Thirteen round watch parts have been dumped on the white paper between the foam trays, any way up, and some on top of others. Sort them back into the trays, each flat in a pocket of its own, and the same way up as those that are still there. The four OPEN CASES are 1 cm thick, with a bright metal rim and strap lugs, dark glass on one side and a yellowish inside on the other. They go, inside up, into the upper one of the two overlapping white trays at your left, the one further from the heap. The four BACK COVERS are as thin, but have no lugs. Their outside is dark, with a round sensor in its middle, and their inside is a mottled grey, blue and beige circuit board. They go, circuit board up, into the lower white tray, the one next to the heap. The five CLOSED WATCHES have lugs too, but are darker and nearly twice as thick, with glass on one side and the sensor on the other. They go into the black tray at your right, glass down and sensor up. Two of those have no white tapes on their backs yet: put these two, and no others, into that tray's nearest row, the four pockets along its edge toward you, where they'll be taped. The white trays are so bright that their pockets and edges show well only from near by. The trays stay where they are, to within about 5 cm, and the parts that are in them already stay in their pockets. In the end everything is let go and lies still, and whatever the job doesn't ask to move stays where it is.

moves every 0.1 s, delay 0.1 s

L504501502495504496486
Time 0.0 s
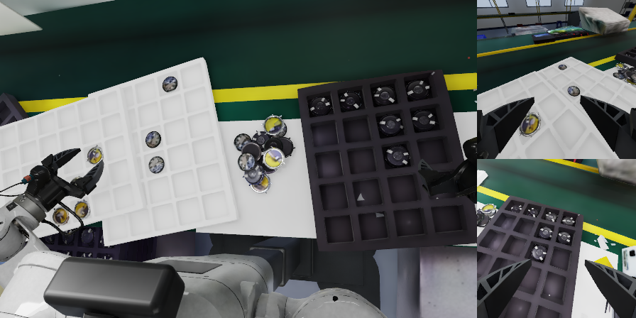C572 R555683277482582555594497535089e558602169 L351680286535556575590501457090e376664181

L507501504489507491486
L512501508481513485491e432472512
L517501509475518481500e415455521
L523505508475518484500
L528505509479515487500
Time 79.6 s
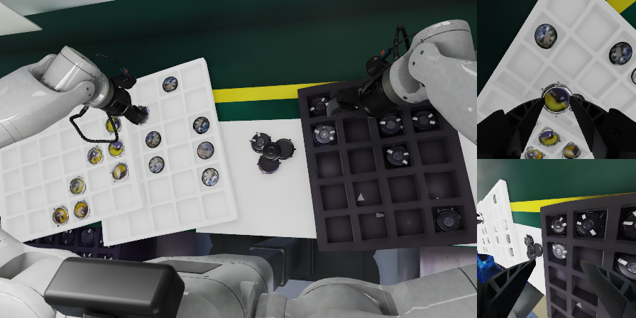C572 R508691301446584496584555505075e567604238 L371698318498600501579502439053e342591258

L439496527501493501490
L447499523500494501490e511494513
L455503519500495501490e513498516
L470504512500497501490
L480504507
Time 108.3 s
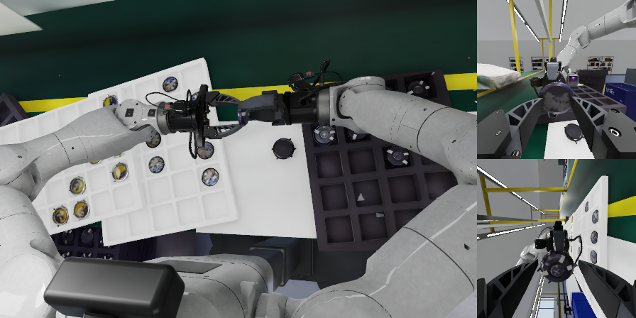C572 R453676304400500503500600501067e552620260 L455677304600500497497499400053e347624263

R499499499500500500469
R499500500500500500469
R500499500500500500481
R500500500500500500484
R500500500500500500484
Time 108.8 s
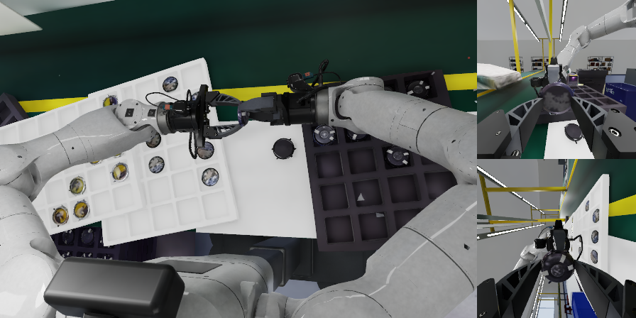C572 R452676304400500503500600500053e552620260 L455677304600500497497499400053e347624263

R500500500500500500484
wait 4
L500500500500500500516
L500500500500500500516
L500501500500500500513
hold
hold
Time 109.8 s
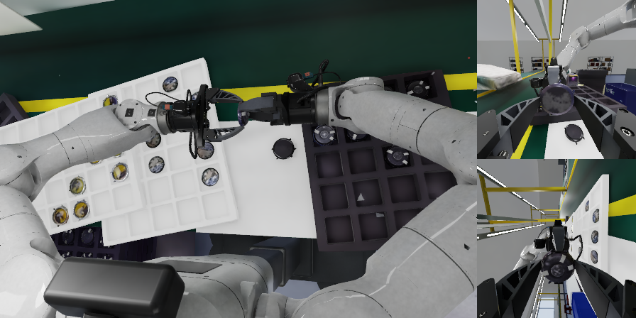C572 R452676304400500503500600500053e552619260 L455677304600499497497499400067e347624263

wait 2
R513501499 L486501500
R525502497501499499490 L473501501
R534511492507494484490 L465506504488493509509
R535516486514487471490 L465510503475486517509
R535513484517485468490 L464506502471484519505e468476458
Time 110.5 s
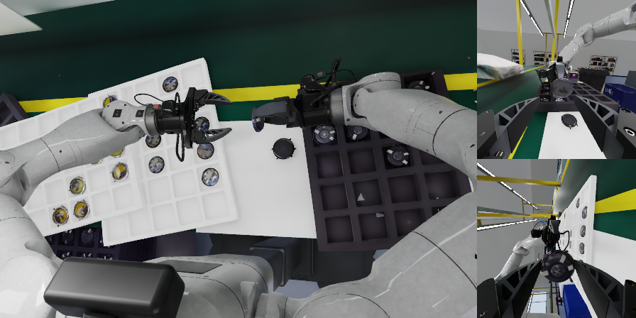C572 R462680300401516495516598508053e556615257 L445680304600509502503486401073e342620258

R533516481516484468490 L465504503471484519500e474480458
R533516479516484468490 L466504504471483519500
R532515480516484468490 L468504503471483519500
R532515479516484468490 L468503504471484519500
R531515479516484468490 L468503503471484519500
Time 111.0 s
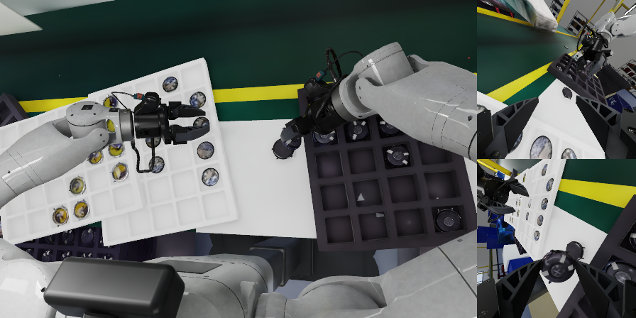C572 R480690290434573483561566544053e561599250 L427686304585551512544444430075e331611243

R531515478515484468490 L469504504472484520500
R531515477515483468490 L470504503472485519500
R526514479513485472490e484473513 L475503504476488517500
R521512481510487477490e478471520 L478503505480490514500
R518509487506490483490 L486502503486493510500e506498515
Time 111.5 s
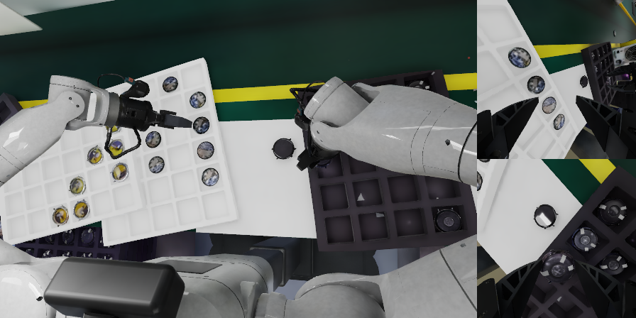C572 R496698281487599496568512572053e559590250 L412690305560580498577441477075e332606244

R510505490503494490490 L490503503492496507500e505498510
R504502495502498495490e489489508 L496502501496498503500
R501501497e492490505 L498501500
R502500499
hold
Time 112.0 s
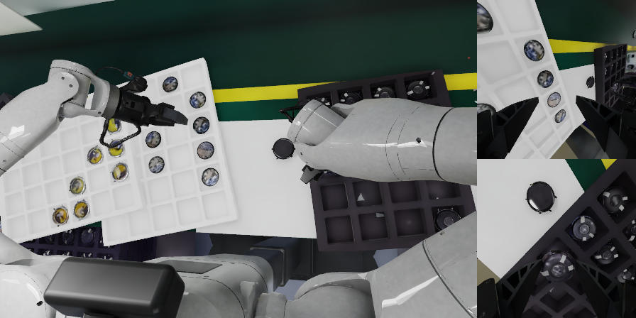C572 R500700278500600500564500577053e553584255 L408691306554584492583446488075e334605248

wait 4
R500508500500499500490
R500516499499498501490
R501520499
R502520500e488503514
R501517500e487500514
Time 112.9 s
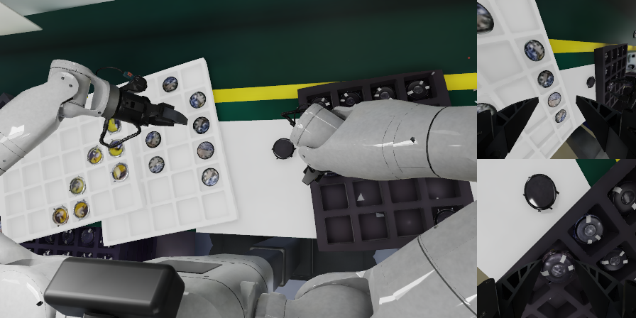C572 R499706278499600499562501578053e552586258 L408691305553584492583446488075e334605248

R503514499
R502510500
R501507500
R501503501501500499514
R501501501501500499506
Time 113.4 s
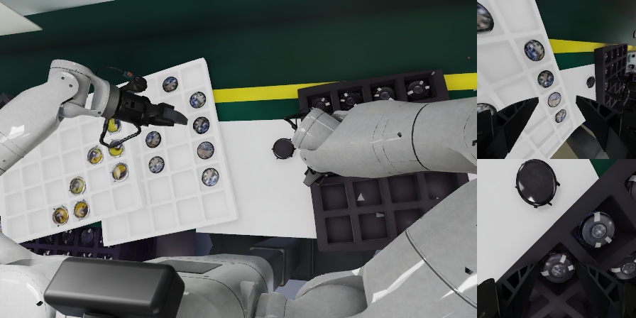C572 R500711277500600499562501578054e549587261 L408691305553584492583446488075e334605248

hold
hold
hold
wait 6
R500490500 L510502498501502502500
R500480500499501501500 L521504495502503505500
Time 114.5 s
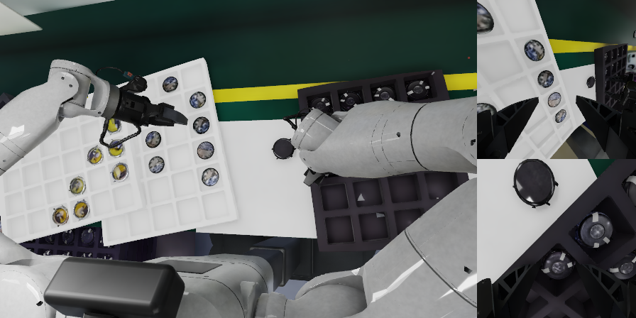C572 R500711277500600500562500578058e549587260 L409691305553585492584447488075e335605250

R501470507496513509518 L542506490503506509500
R504466513492524516518 L554509487503508513500
R511467529492530518511e527494462 L563509484503509514500
R516470538492531518500e517496472 L562510484504509514500
R520476542492530517500 L562510483504510514500
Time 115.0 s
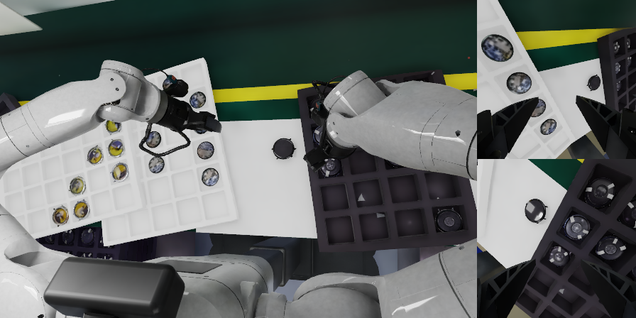C572 R501696282476597490581525553075e558583248 L431695301534594494591466478075e347603265

R520482541491530517500 L562510483504510515500
R518492536492526515500 L563509485504510514500e572513541
R516500531494521512500e497504508 L563509485504509513500e576521532
R511503521497514507500e493498511 L555510484502507510500
R511505514498508503500 L546509486501507509500
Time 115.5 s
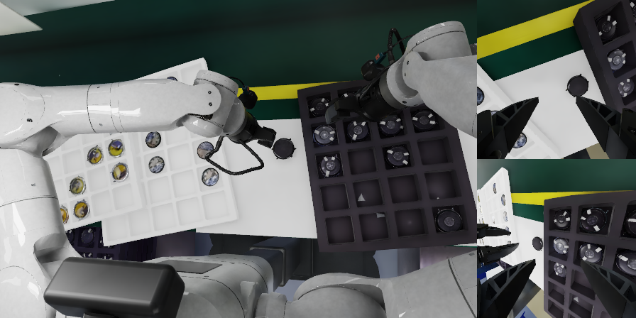C572 R508690299447585494584553510076e561586245 L459700293508600499593492463075e379605285

R505502506499503502500 L530506493502504506500e540517505
R503501503 L521503495501502503500e524518501
R501499503e495493504 L510503496
R501499503e495493504 L505501498
R503500502
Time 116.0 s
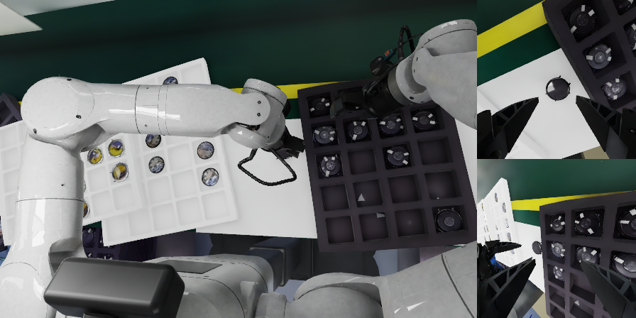C572 R510691300444583495583556506076e559585247 L470702290500600500591500458075e396611287

R502499502
R501499502
hold
hold
hold
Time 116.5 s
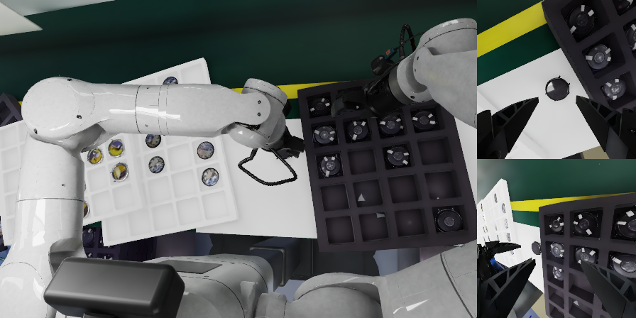C572 R510691301445583496583555506076e559585248 L471702290500600500591500458075e396611287

hold
L501509501500500501488
L502518502501500501488
L501523500500500500492
L500523499e502521497
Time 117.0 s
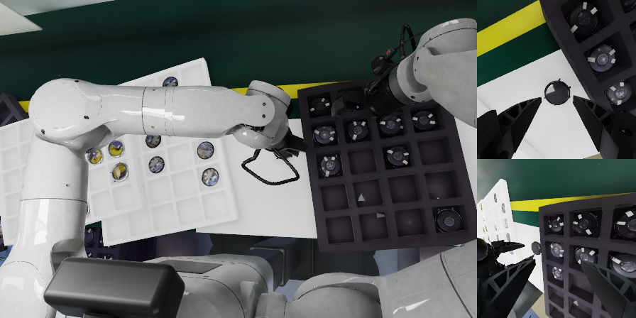C572 R510691301445583496583555506076e559584248 L471706290500600501591501458065e397613287

L499520499e501520497
L500517497
L500511499
L500507499
L500503500
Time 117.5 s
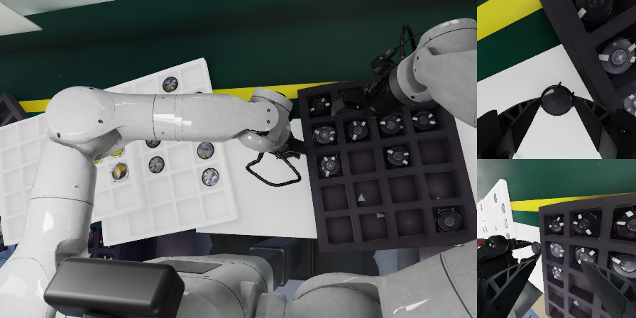C572 R510691301445583496583555506076e559584248 L471714290500600500591500458064e398619286

hold
L499501500500500500472
L499501500500500500472
L499501500500500500484
L499501500500500500484
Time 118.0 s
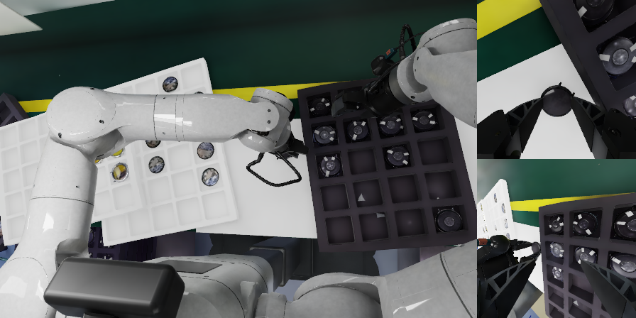C572 R510691301445583496583555506076e559584248 L471715290500600500591500458053e396619286

L499501500500500500484
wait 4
L500492500503503496490
L500483500506506492490
L497473504512512482490
Re492491506 L495469508518518473490
Re491489507 L484469511519519470490e411499470
L479472511518518470490e412504456
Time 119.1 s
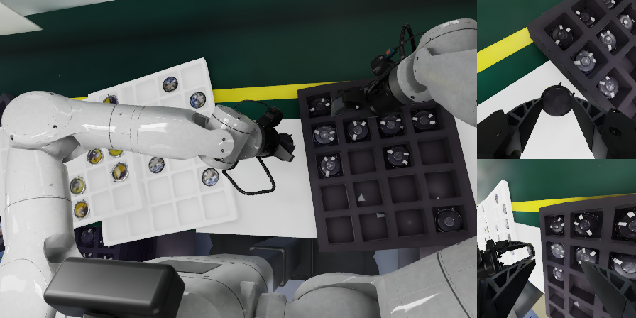C572 R510691301445583496583556506076e558584249 L472704292533593517576484437053e376616282

R486496500500501508500 L476475511517517471490
R472492501499502516500 L476476511517517472490
R454488501499504528500 L475476513518517472490
R440483502499504537500 L475477514518517472490
R436483500498504539500 L475479515518517472490e484514474
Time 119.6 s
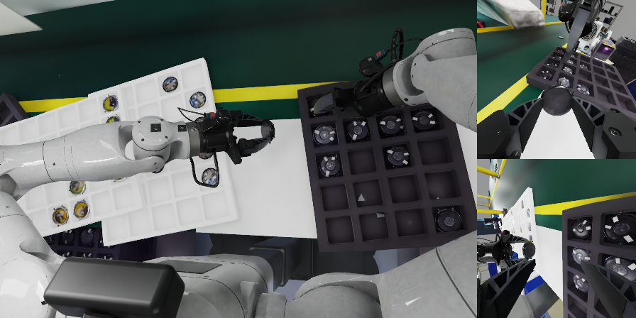C572 R496686302422563498563578503076e558590251 L465688297584551519534477409053e345617262

R436483501498504539500 L477479515518518472490e497521489
R444486499499503534500 L480484513516515476490
R451490498499502529500 L485487511514512480490
R465493498499501519500 L492490508509509486490
R477497497499500512500 L496494507505505492490
